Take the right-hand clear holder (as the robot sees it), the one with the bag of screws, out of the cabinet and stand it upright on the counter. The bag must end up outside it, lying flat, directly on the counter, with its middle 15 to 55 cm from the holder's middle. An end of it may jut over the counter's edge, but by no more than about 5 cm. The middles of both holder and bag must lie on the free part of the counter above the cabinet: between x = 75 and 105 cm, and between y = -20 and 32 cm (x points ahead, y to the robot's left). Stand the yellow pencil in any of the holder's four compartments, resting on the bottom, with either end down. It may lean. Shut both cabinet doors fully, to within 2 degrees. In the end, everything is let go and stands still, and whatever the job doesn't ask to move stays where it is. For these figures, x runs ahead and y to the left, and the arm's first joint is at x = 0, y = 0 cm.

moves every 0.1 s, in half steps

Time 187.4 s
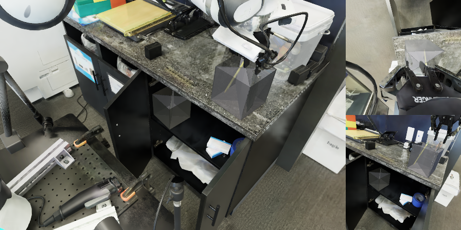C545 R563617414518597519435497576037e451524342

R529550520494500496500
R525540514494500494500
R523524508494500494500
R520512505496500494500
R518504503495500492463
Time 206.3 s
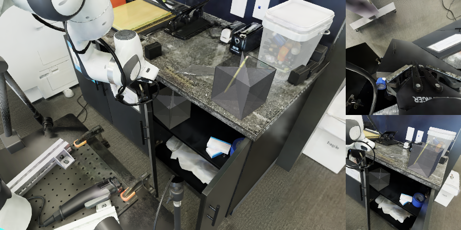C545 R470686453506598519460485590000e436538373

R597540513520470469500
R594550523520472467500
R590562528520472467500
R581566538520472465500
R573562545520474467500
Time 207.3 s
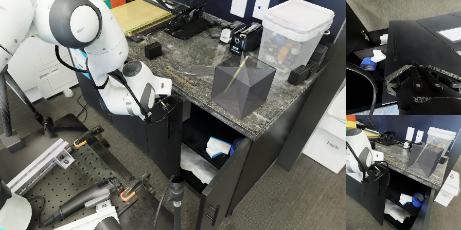C545 R492699459527587541437483576000e438560381

R534518532505488486500
R530514530505490488500
R524510524503492490500
R522508523503492490500
R521508521503492490500
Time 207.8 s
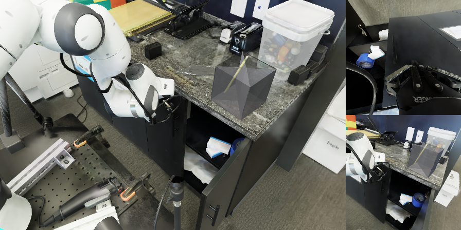C545 R496700462529585544435484574000e438565382

R522510523503492490500
R519510519503492490500
R517508517503492492500
R515506515501494492500
R511506511502494494500
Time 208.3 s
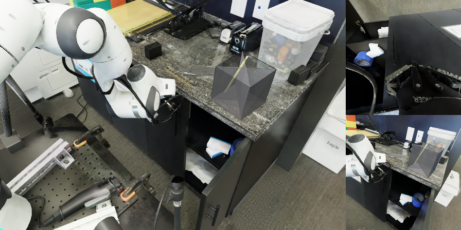C545 R498701464530584545433485573000e438567382

R511504509502494494500
R509504507502494494500
R509504507502494494500
R508504505502496496500
R507502508
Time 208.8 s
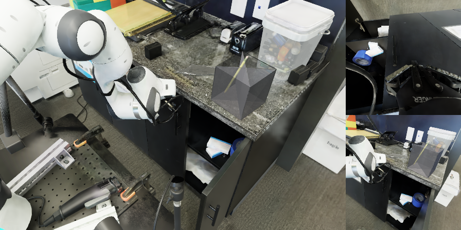C545 R498702464531584546432486572000e438569382

R507498508
R507496508
R507494508
R507494508
R507492508
R489464481488500507500
R469434456475500516500
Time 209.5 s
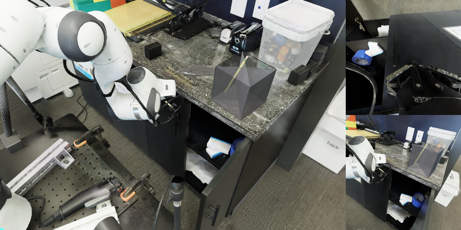C545 R498702464530584545431487571000e439567381

R457408427462498525500
R445386402456500531500
R448402409466498524500
R459418399471490518500
R468442392475484514500
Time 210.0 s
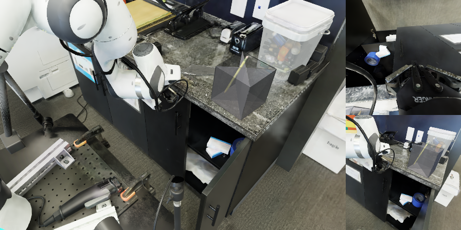C545 R498688455522593530431493572000e444549372

R478456385477480514500
R490454384479478512500
R500450386481476509500
R500446388480474507500
R488454413484480507500
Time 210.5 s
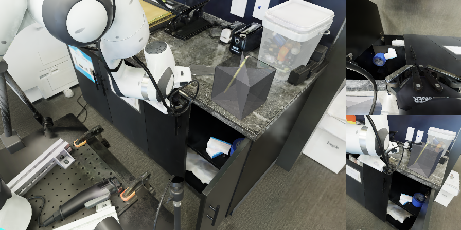C545 R505683439517596524423498564000e452540360

R486452417484478507500
R486452415482476507500
R491450406482474507500
R488456421484480507500
R490454416484480505500
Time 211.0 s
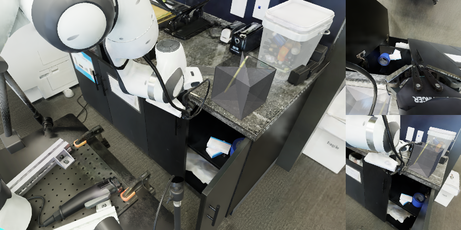C545 R511678426514597519417501556000e456535349

R490454414484478505500
R491450406482474505500
R487454423484478507500
R488452419484478507500
R490452416484476507500
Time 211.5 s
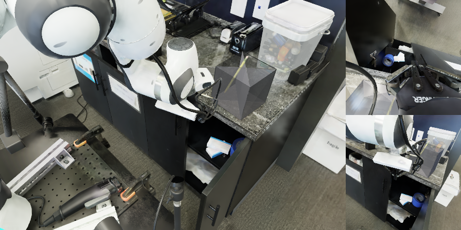C545 R517673414511598514411503546000e458531340

R494450408484474505500
R485456425486480505500
R487456423486480505500
R486456421484476507500
R492452412482474507500
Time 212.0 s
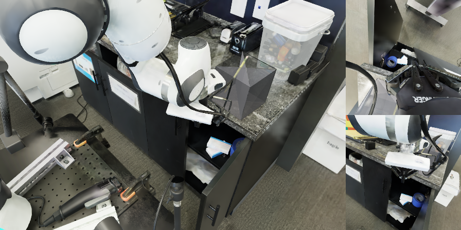C545 R524668401510599509406506535000e458527333

R485458427486480507500
R489464427488476507500
R491472424491472509500
R496476416491468509500
R489478433493476509500
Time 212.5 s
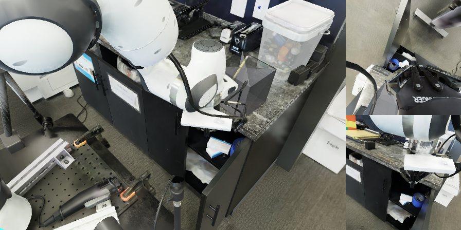C545 R531665388509599506402508521000e458525325

R495482432493474509500
R497484434493470509500
R507486429493464511500
R500486446495472508500
R506490445495472510500
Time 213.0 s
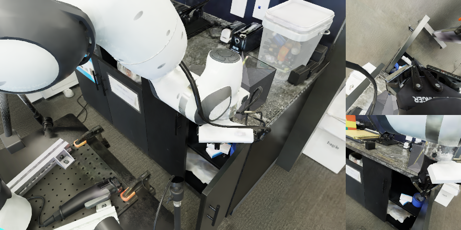C545 R537664373508600503400508504000e459525318

R508494447497470510500
R516498441497466510500
R509498455499472510500
R513498453499472510500
R515498451499468510500
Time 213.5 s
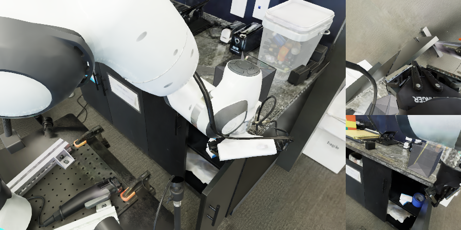C545 R544665361506600502401506487000e461527312

R520498444497466510500
R511496459499472510500
R513510459499470510500
R513524459499466510500
R504522474499472510500
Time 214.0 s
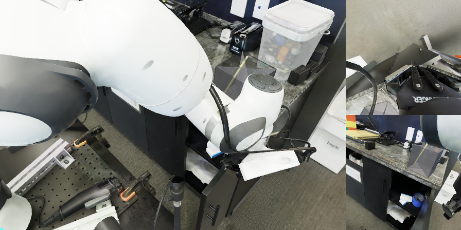C545 R551667349504600500405504470000e464531307

R493544490499476508500
R484562507498478506500
R479560516498480506500
R477566520498482504500
R480568523500484502500
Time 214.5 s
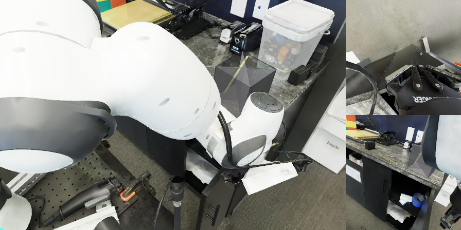C545 R549678348500600501408500461000e468539306

R476548528500490500500
R472530532
R470508534498500500500
R466494532498504498500
R462488533498508498500
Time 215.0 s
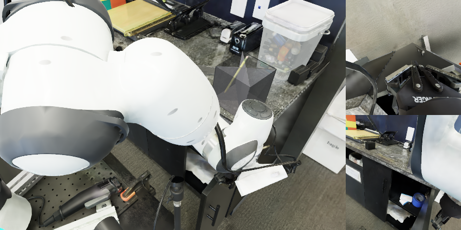C545 R547685352500600502408501460000e470543308

R454488531498508498500
R444486532498514500500
R438482534496520500500
R429478543496528500500
R420480554496534500500
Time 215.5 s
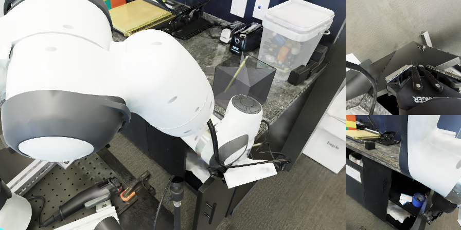C545 R543686358501600502404502472000e469542312

R409480571496542502500
R403478579498548502500
R406480587500552502500
R408480589502554502500
R416480590504556500500
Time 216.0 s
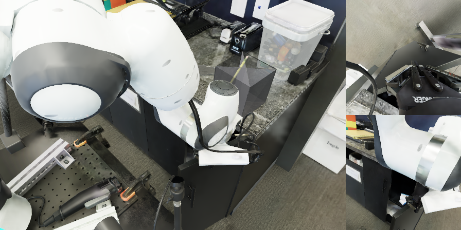C545 R533686373503600502400503501000e467538323

R422480590504556498500
R430480591506554496500
R436482593508550493500
R444484594512548493500
R450486594512546493500
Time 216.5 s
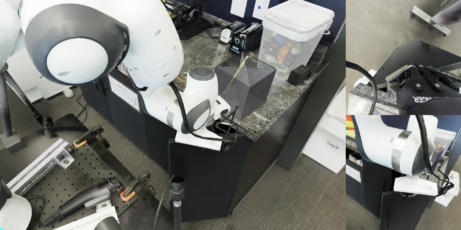C545 R527686391509599505405507531000e463537336

R456486565508532497500
R464492565512530495500
R475496572516530493500
R484506581519532491500
R486514593523532488500
